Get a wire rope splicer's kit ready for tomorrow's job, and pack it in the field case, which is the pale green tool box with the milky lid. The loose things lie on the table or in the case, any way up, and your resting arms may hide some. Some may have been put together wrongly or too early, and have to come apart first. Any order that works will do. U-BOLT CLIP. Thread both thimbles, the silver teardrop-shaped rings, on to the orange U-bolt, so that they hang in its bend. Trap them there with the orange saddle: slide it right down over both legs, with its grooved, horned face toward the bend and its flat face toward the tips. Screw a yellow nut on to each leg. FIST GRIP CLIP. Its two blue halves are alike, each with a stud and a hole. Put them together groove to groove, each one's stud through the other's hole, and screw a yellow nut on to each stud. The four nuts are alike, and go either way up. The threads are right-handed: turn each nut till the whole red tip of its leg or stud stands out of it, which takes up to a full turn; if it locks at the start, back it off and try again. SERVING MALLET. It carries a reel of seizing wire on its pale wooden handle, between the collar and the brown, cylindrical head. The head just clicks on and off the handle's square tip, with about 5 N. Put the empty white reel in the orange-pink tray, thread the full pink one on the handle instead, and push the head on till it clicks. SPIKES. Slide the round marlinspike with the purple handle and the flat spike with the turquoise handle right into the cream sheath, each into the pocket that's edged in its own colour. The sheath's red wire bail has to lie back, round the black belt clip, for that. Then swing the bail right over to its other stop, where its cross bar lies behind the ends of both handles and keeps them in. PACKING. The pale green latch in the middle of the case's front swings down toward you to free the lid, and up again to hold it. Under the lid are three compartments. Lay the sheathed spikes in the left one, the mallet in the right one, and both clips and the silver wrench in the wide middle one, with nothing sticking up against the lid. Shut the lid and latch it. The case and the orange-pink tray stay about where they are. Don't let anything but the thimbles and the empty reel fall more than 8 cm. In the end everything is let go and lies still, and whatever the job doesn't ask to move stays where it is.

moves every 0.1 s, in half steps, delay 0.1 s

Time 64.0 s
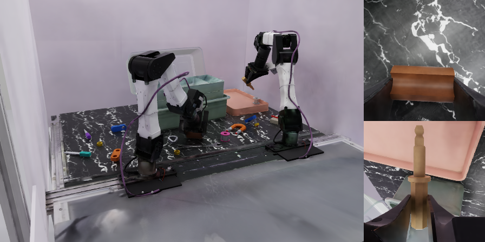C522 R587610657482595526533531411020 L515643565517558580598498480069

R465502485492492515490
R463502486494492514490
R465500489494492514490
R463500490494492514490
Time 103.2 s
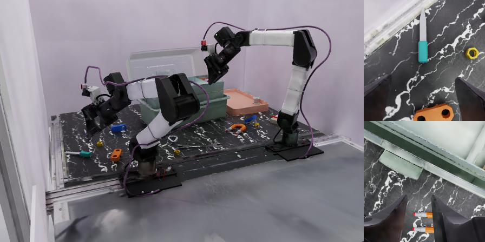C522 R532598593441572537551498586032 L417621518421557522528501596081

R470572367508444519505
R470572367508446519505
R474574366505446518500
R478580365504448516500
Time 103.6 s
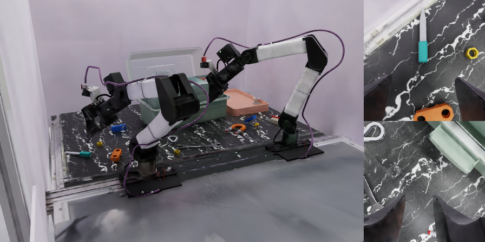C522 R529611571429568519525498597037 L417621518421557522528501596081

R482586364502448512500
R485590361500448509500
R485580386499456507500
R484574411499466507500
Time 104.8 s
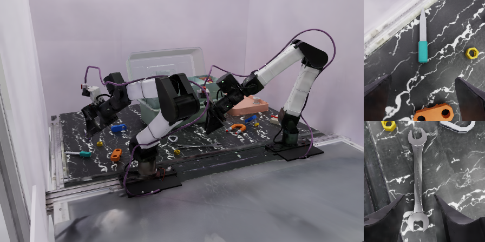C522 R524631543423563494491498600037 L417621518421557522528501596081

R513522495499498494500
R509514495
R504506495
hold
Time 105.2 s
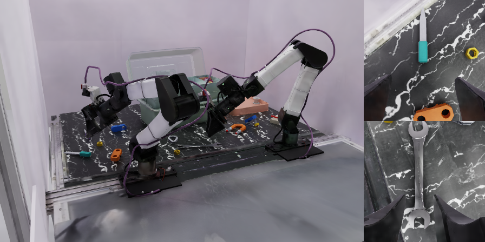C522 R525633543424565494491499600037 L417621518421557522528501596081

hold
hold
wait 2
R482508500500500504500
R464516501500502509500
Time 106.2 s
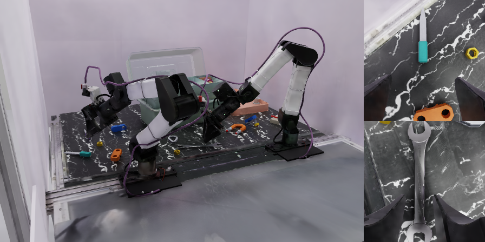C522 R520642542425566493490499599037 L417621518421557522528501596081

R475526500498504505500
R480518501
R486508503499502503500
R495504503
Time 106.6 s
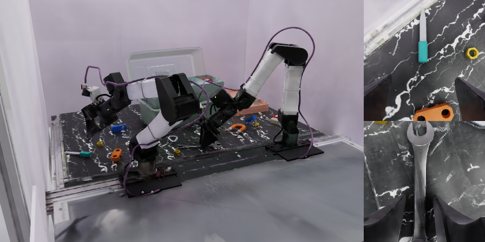C522 R518646542424565492489499599037 L417621518421557522528501596081

R499504503
R500504504
R500504504
R500504504
R500504504
R500504504
R502504504501502497463
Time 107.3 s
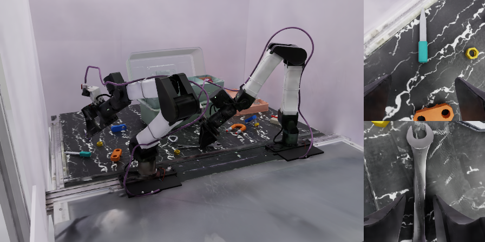C522 R518646542424564492489499599037 L417621518421557522528501596081

R502504504501502497463
R503504501499502498476
R503504501499502498486
R503504501499502498486
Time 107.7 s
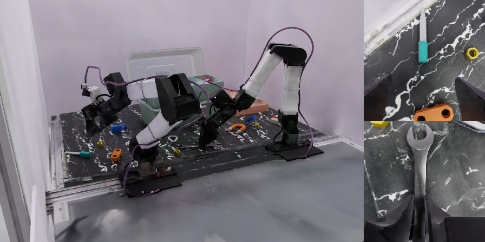C522 R517646542424564493489499599015 L417621518421557522528501596081

R503504501499502498486
R503504501
R503504501
R503504501
R503502501
hold
R503504501
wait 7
R505472502501498497490
R509440504502498495490
R510400527501498493490
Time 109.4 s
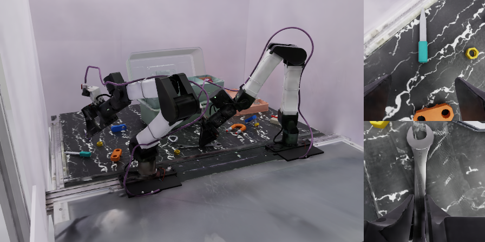C522 R518646542425566493490500599015 L417621518421557522528501596081

R507360546
R488324567502500508490
R479306575504500516490
R478320577503498514490
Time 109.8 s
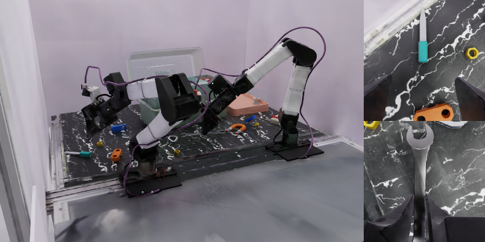C522 R519628552428570496495500600015 L417621518421557522528501596081

R480340581503496510490
R481346592503496510490
R478346595504496512490
R474356604505496513490
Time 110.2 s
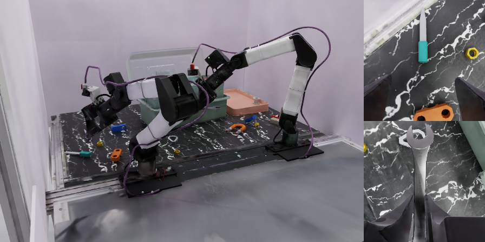C522 R515608568427569501501500600015 L417621518421557522528501596081

R473364612508498514490
R474380625508500514490
R471392633508500516490
R469410639508502516490
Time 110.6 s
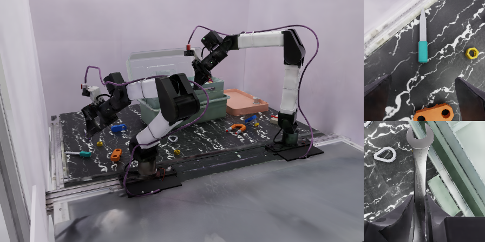C522 R511594589427568506508499600015 L417621518421557522528501596081

R468422639510502515490
R465434639510502515490
R463438640511502517490
R469462607508500511490
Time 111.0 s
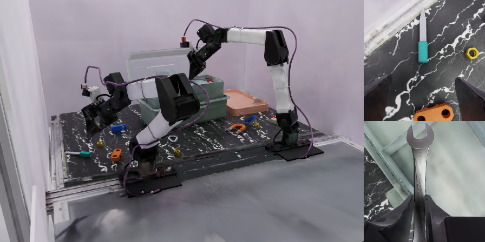C522 R506591614427567512516499599015 L417621518421557522528501596081

R475486572506496506490
R484494525502492504490
R486488499503490505490
R488464490507490510490
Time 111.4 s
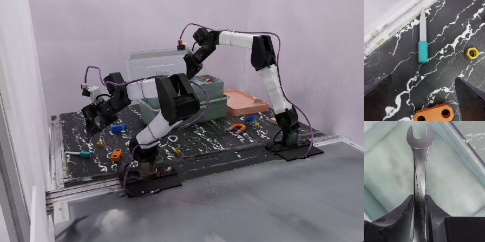C522 R505599624432572511519503598015 L417621518421557522528501596081

R486446494510490515490
R486444494511490517490
R484442495511490517490
R484442495511490517490
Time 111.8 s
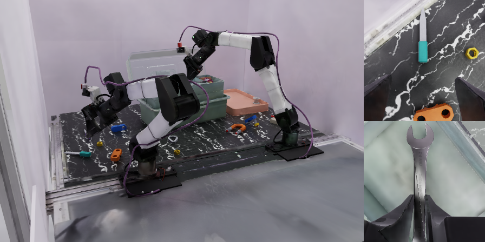C522 R505599624432572511519503598015 L417621518421557522528501596081

R484442495513490516490
R485444497513492516490
R487448498512494514490
R490454498509496513490
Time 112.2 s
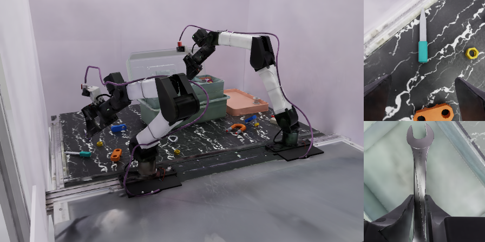C522 R504598623430571510516502599015 L417621518421557522528501596081

R492458498508498511490
R495462498506498508490
R497474499506500506490
R500490500
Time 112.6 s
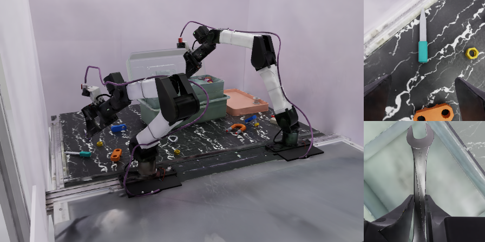C522 R503591623426566512514499599015 L417621518421557522528501596081

R504510498
R504520498495502496490
R504528498494502492490
R504528500494502492490
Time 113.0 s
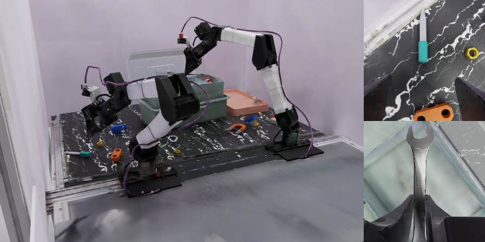C522 R503589623424564513514497599015 L417621518421557522528501596081

R504526500494502494490
R504526500494502494490
R504524500494502494490
R503516501
R501510502
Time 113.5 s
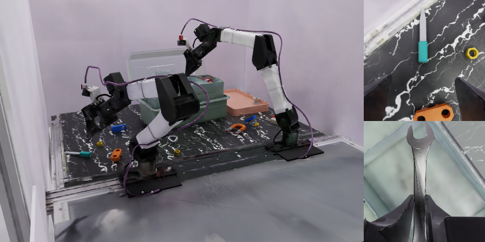C522 R503591623426566512514498599015 L417621518421557522528501596081

R499510503
R498516510503502501490
R495520516507504505490
R495542516507504505490
R496542514508504507490
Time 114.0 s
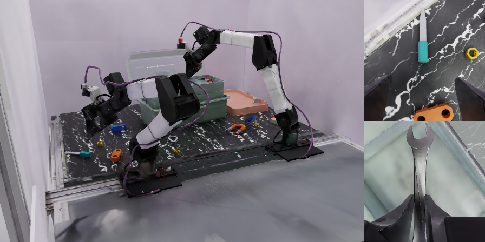C522 R503597623427568511514500599015 L417621518421557522528501596081

R495518512510502510490
R495492512512502514490
R494470510515502515490
R499476507511502512490
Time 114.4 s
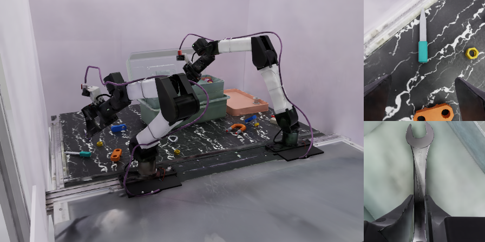C522 R504608623429569510515501599015 L417621518421557522528501596081

R498482508506500508490
R496490509505500504490
R496488509
R496486509
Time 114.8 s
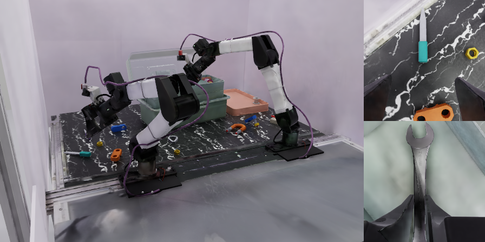C522 R504608623428568511515500599015 L417621518421557522528501596081

R496486509
R496486509
R496486509
R496486509
R495486507
R495486507
R495488507
R497488506
R497492506
R498494505
R498494505
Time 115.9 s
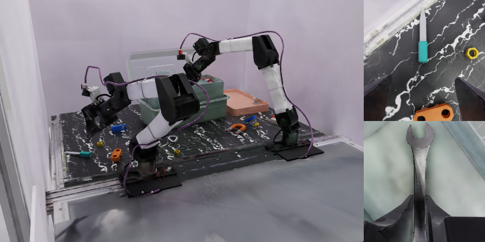C522 R503607623427567512515499599015 L417621518421557522528501596081

R499498503
hold
hold
hold
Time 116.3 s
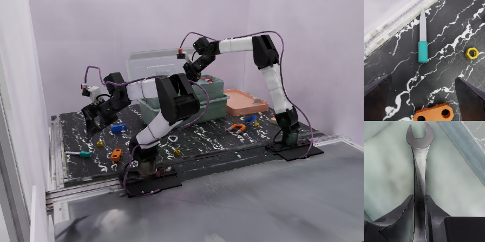C522 R503607624427567512515498599015 L417621518421557522528501596081

hold
R502502499497500499514 L495506507506500515482
R502502499497500499514 L489510513511502528482
R502502499497500499513 L489524508512500535467
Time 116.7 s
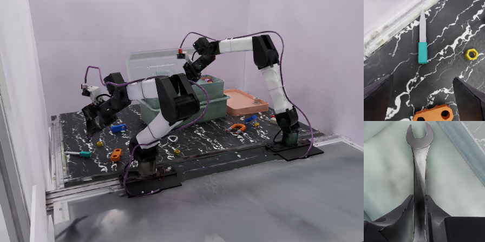C522 R503606624426567512515498599026 L417622519419553524528500596064

R500504496 L487524505512498535480
R503490494495500496500 L479530500510496531485
R507474492492500493500 L474538498510494527500
R504436495497500499500 L474534498506494520500
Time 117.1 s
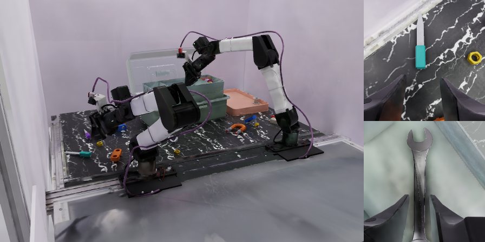C522 R502603624426566513515497599028 L416630519413542526529500596044

R506414494499502503500 L474522502506494515500
R533414494500512504500 L477500503507496512500
R559418496501524506500 L480488501507496510500
R609446496497544504509 L487488498505496509500
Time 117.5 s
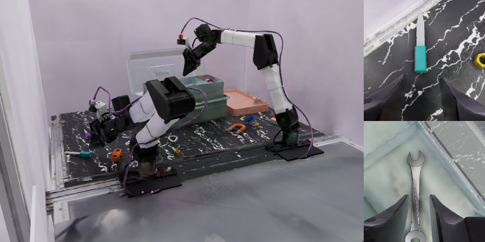C522 R501588625422560517517494598028 L414634520411539525528501596044

R655452502499560503509 L494490497503498505500
R681458508502574504512 L496496497
R681464517506580506506 L499500494
R676490520504588507510 L499502494
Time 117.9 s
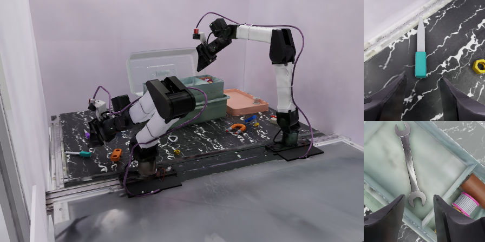C522 R526581624430560539544495589041 L413633520411537526528500596044

R673518523500594504507 L499504494
R673542523500602504511 L499504494
R675552523501608506507 L500504496
R673566515502612508510
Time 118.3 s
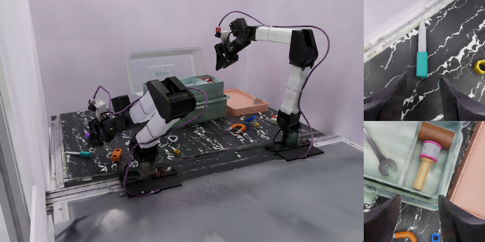C522 R551585625451559564578496563053 L413633519410536525527500596044

R673572510505616509507
R660584499506618511511
R652598487506618508507
R642608470506616506511
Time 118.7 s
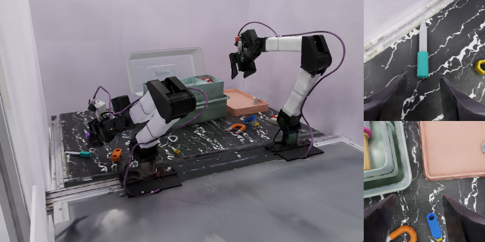C522 R573597623486558580598499518065 L413633519410536525527501596044

R639616455505614504507
R636612441505608502505
R637608430504602500500
R641602420503596496500
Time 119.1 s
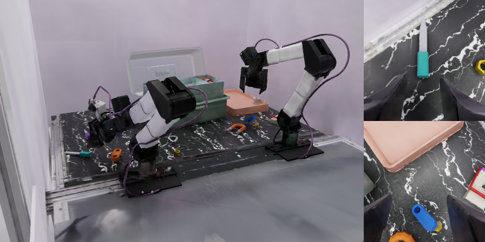C522 R590614616523560577595502469072 L413633519410536525527501596044

R644598412501592493500
R628588425499576489500
R612578438500560487500
R585560459499540485500
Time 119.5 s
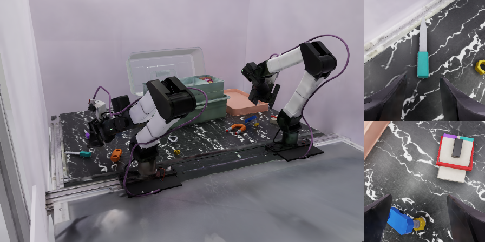C522 R604627607546562564579504439072 L413633519410536525527501596044

R565548472498524483500
R545530483498514483500
R537518485498510483500
R534512484498510483500
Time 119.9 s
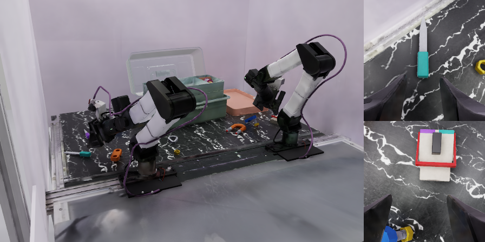C522 R607632606550562560574505433072 L413633519410536525527501596044

R537512480497508481500
R537512480497508481500
R537512480495508482500
R534510482496508484500
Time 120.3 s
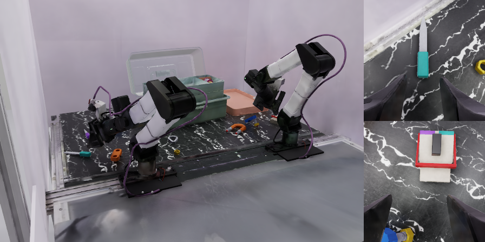C522 R608633605552561560574503433072 L413633519410536525527501596044

R525506487498506488500
R517504489497504490500
R511502492497502495500
R504502495
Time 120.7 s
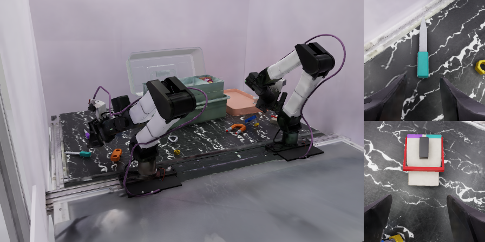C522 R612633604557558558572499430072 L413633519410536525527501596044

hold
hold
hold
R500510516504496503500 L481494515508502507500
R501520536507494505500 L464488530516504514500
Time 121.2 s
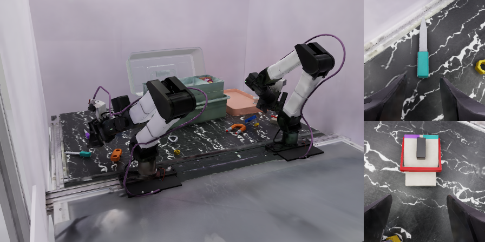C522 R612633604558558557572498430072 L413633519410536525527500596044

R507534544508494507500 L453500532516504514500
R505540547508494507500 L452510533513506511500
R499542541506492508500 L457510530513508511500
R495540537506492508500 L461504530514508513500
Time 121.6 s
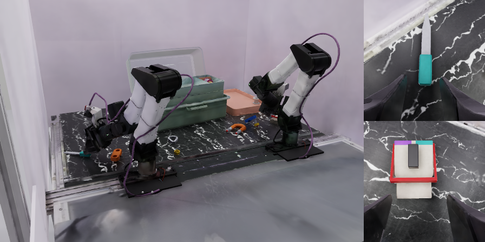C522 R617640606560557556570496428072 L408641520410538522524502597044

R492532532505492509500 L473504526510508510500
R491526525504492507500 L482504521508506507500
R486514521502492508500 L487492518508506507500
R483506516502492508500 L494496510504506503500
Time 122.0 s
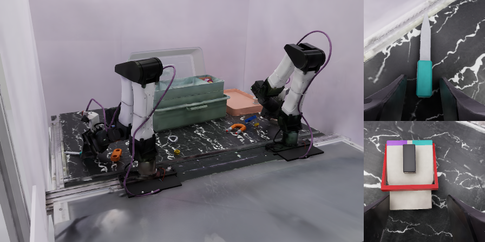C522 R619645607561557555569495428072 L405645521410537523525501597044

R483502516502492508500 L498496508
R482502514502492508500 L499496507
R484502513502494508500 L500496509
R484502513502494508500 L500496509
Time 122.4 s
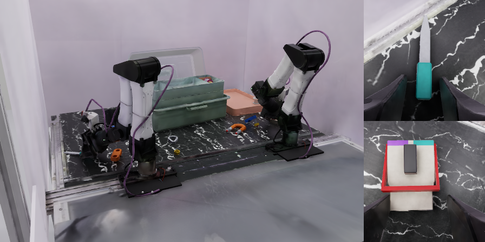C522 R619645608560557555570496428072 L405645521410537523525501597044

R484502513502494508500 L500496509
R486500512502494508500 L500496509
R490500507503496505460 L499496507503504501460
R494500506502498504460 L498496505503502501460
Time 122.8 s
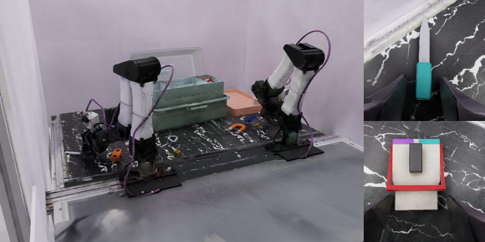C522 R618646609557559557571498430061 L405645521410537524526501597030

R496498502501498502460 L497496504501502502471
R498498501500500500460 L497496504501500502484
R498498501500500500460 L498496501501500502484
R498498501500500500460 L498496501501500502484
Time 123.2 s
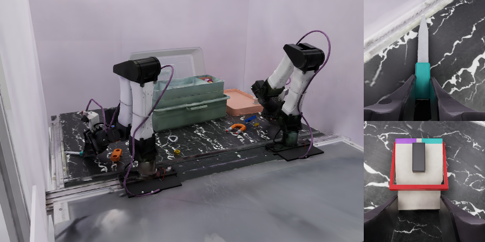C522 R617646609557559557572499430049 L405645522410537525527500596018

hold
hold
hold
hold
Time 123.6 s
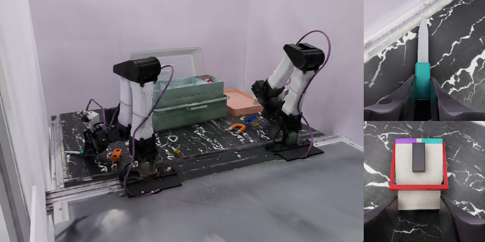C522 R617646609557559557572499430049 L405645522410536526528500596018

hold
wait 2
R498480505503500501490 L499488503
R495460512505498502490 L497474506501500497490
R493452513505496502490 L498468505
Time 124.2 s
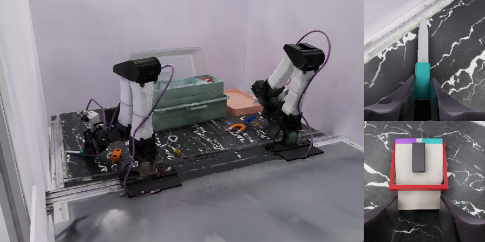C522 R617645609557559557572498431049 L405643522410536526528500596018

R492448515505496502490 L499468507
R491452514503492501490 L512484510496504488490
R492460511500488500490 L524500510494508480490
R488456516500478500490 L535496520493514474490
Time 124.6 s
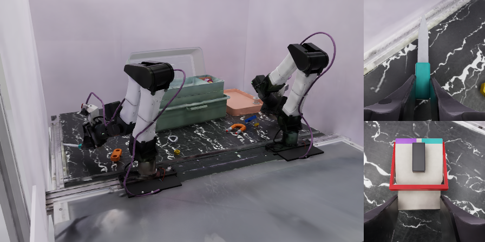C522 R616639610554559560574500433049 L405637522410535526528499596018

R482450521501470502490 L544490527496518471490
R480444526501466502490 L548486531497520468490
R477442530501464502490 L552490529497520465490
R469440530500454500490 L562496524495520457490
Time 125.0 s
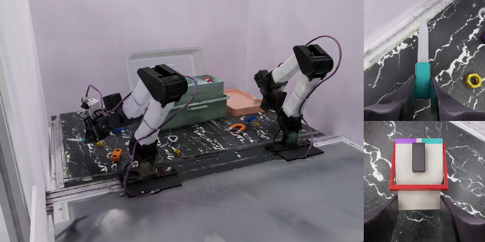C522 R613634612544561566582501443049 L409631526415540533535496594018

R461438530500446500490 L573496522495524453490
R443422530506426499490 L598480527495530444490
R429406533511408499490 L618468530497536434490
R409388525521392493490 L639452532494544421490
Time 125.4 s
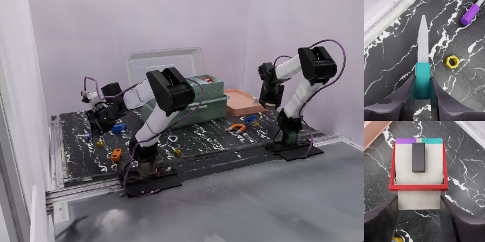C522 R608626615524562575595502468049 L417625531428555543545489589018

R393376521531380490490 L654446529494548412490
R369368501546374485490 L666436523492550409490
R356364488557370483490 L677430517494552408490
R352374472568376482490 L680420511495552410490
